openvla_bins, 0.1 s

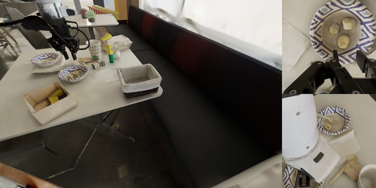R -354 -185 578, -2 74 68, -100 -5 2, 37. Camera 381, 3 -73 -69

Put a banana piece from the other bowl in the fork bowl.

128 130 130 128 128 128 110
